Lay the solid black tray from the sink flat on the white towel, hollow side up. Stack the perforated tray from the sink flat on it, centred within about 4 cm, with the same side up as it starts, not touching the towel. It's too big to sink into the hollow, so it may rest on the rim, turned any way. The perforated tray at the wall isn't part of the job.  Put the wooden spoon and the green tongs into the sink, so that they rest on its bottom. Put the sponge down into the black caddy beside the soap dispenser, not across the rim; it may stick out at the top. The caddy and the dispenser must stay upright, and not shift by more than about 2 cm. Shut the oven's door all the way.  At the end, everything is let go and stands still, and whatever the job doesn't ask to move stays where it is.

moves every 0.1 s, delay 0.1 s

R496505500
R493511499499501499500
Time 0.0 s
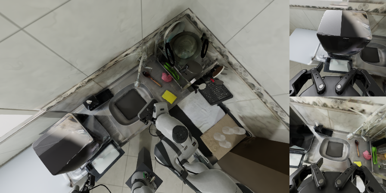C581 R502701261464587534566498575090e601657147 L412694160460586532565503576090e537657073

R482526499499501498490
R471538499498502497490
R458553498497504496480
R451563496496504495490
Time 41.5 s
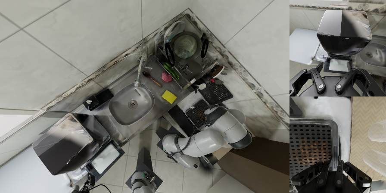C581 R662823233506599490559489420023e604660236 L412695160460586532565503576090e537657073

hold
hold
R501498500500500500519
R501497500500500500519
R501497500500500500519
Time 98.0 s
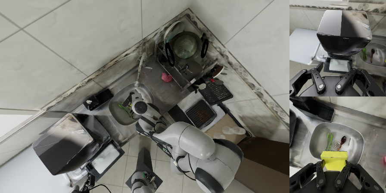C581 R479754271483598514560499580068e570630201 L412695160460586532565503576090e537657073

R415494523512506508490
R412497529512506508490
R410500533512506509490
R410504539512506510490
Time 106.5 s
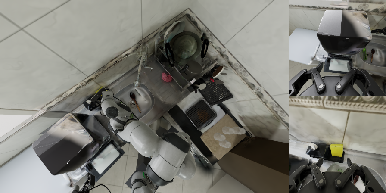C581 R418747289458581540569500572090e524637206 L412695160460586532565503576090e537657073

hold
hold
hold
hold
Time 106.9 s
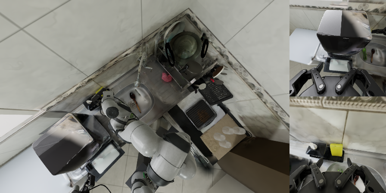C581 R419747289459582540570500571090e524637206 L412695160460586532565503576090e537657073

hold
L498503496500502500500
L497506492501503500500
L493516481502508501500
L489525471503512502500
L484537458505518503500
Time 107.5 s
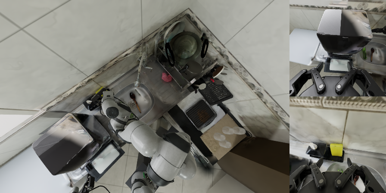C581 R419747289459582540570501571090e524637206 L410696158462586533568502573090e536658071

L483544450507521504500
L484547446509524505500
L485548447509524506500
L487548451510525506500
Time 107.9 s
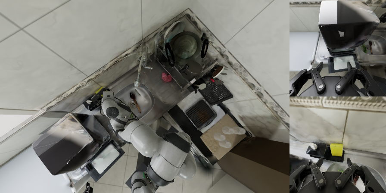C581 R419747289458582540570501571090e524637206 L404709142470584545582498557090e534661065

L487549454510525506500
L488553458510526505488
L487555460510527504488
L487559461509528503467
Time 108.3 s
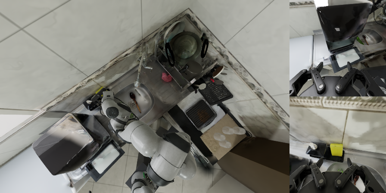C581 R419747289458582540570501571090e524637206 L401725126479576562594498534084e530667057

L488563461508529501478
L490567462508529500460
L492569463508529499474
L493571466508529499460
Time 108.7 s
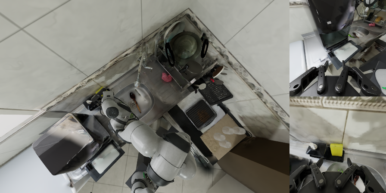C581 R419747289458582540570501571090e524637206 L399745115497567575600498506047e516673045

L494572468509529500472
L493570478510526499467
L492567489512523499484
L490562506515518498490
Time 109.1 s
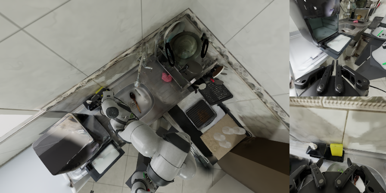C581 R419747289458582540570501571090e524637206 L399768106520560578597497477005e496681036

L489559518516514498500
L490549527515509498500
L493541530514506498500
L498527531510503499500
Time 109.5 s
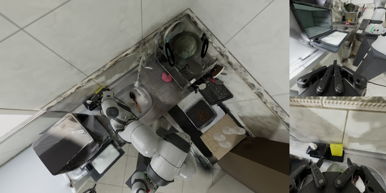C581 R419747289458582540570501571090e524637206 L398786111534549581593497463000e479695033

L502518529507502500500
L505510528504501501500
L507506528
L506504525e502501500
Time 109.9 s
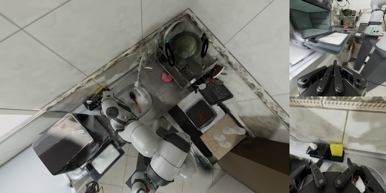C581 R418747289458582540570501571090e524637206 L400792120538541583591498459000e474706032

L506502523e502496500
L503500515
L501499508
L500499502498498501500
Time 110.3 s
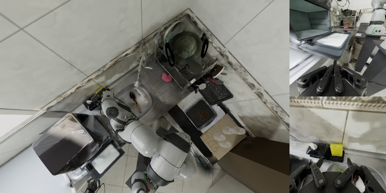C581 R418747289458582540570501571090e524637206 L402793126538540583591500459000e474707032

L499499500498498501500
L499499500498498501500
L501496500
L502494500
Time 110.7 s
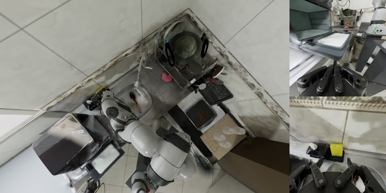C581 R418747289458582540570501571090e524637206 L401794127537541584592501460000e474707032

L502489499498497500500
L501484498499497500500
L501481498500496500500
L501479498500496500500
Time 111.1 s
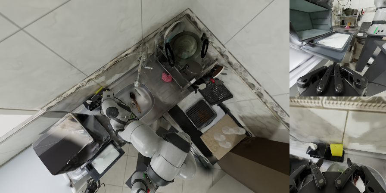C581 R418747289458582540570501571090e524637206 L401792127535542584592500461000e475705032

L501478499501496499500
L501477500501496499500
L500477501501496499500
L500475502502496499500
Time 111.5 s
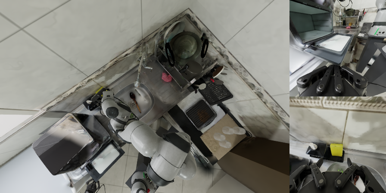C581 R418747289458582540570501571090e524637206 L401788127532542585593500464000e479704031

L500468506503495499500
L500462510504494499500
L501455514504494498500
L503451518505493498500
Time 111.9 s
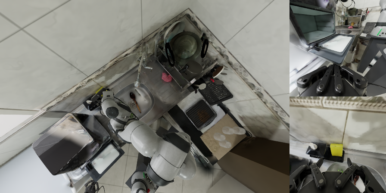C581 R418747289459582540570500571090e524637206 L400784125528544586595501469000e482701031

L501447523506493498500
L499446527506492498500
L496445532507492497500
L494445536507491497500
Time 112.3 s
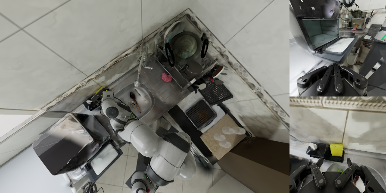C581 R418747289459582540570500571090e524637206 L397774127521543588597501477000e487698031

L492448540508490498500
L490451543508489498500
L489456545509488498500
L488458547510488498500
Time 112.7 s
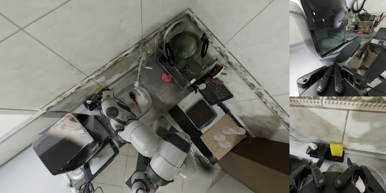C581 R418747289459582540570500571090e524637206 L392763134510541590599501489000e490695032

L487462546510488498500
L487465544510489499500
L493471537509493499500
L495474534509495499500
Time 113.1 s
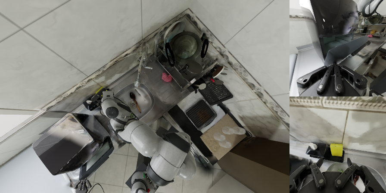C581 R418747289459582540570500571090e524637206 L386757142496539592600502503000e491695032

L496477532509497499500
L495478532509498499500
L495478532509499499500
L495479531508499499500
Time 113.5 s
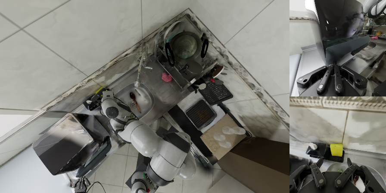C581 R418747289459582540570500571090e524637206 L383755145490538592600502510000e490695032

L496480530508500499500
L498481527508501499500
L498482526508501499500
L497482525508501499500
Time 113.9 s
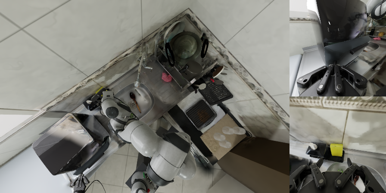C581 R418747289459582540570500571090e524637206 L381754148489537592599501512000e487695032

L498482524508501499500
L498482523508501499500
L498482523507501499500
L499483521507501500500
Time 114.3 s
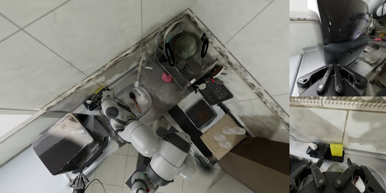C581 R418747289459582540570500571090e524637206 L380754150488537592599501513000e485695032

L500483520507501500500
L501483518507501500500
L502484517507502499500
L502484517507502499500
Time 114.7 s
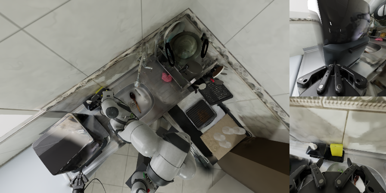C581 R418747289459582540570500571090e524637206 L379754151487537592599501513000e484695032

L501484516507502499500
L501485515507502500500
L500489510505501500500
L500492507504501500500
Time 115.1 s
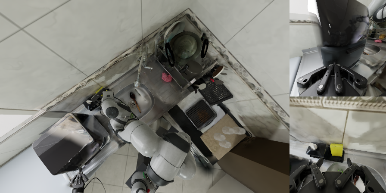C581 R418747289459582540570500571090e524637206 L380752153488534593599500513000e483696032

L500492507504501500500
L500492507504501500500
L500492507504501500500
L500492507504501500500
L500492507504501500500
L500492507504501500500
L500492507504501500500
L500492507504501500500
L500492507504501500500
L501490501504501500500
L502488494504501500500
L503484483503501500500
L504480471501501500500
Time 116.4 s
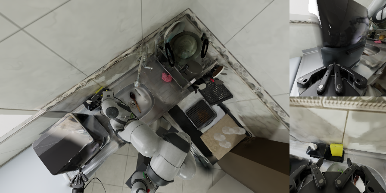C581 R418747289459582540570500571090e524637206 L380750153488533594599500512000e484697032

L504477457497500500527
L502477445492499499527
L502478440488498499540
L502481440484498498537
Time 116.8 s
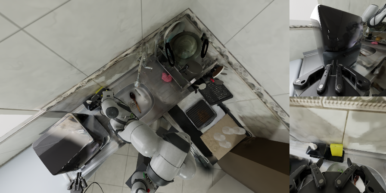C581 R418747289459582540570500571090e524637206 L382741147490533594599501511021e492696032

L501491450484499497532
L501500459485499496519
L499509471488500496508
L498512478491500497500
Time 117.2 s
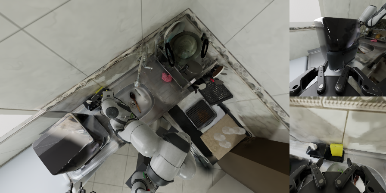C581 R418747289459582540570500571090e524637206 L383734136489541591599502512060e501690034

L497512482493500497500
L497511483494499497500
L496510483495499498500
L496510483495499498500
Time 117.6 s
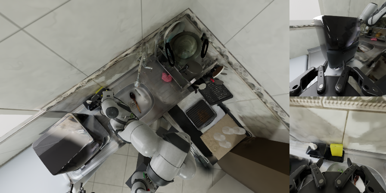C581 R418747289459582540570500571090e524637206 L383735135489543590599501512060e501688035

L497510484495500498500
L499508488496500498500
L500505493497500499500
L500502498
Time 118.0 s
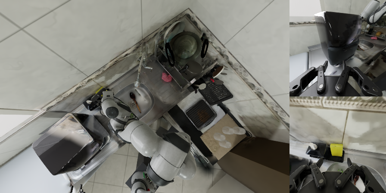C581 R418747289459582540570500571090e524637206 L382737132489546588599499512060e501685035

hold
L501498501
L501497502
L501498502
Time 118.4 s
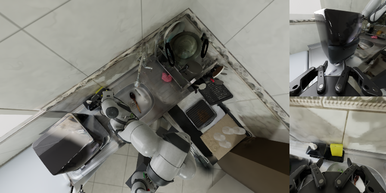C581 R418747289459582540570500571090e524637206 L382738131490548587599499512060e501683036

L501498502
L501498502
L501498502
L501498502
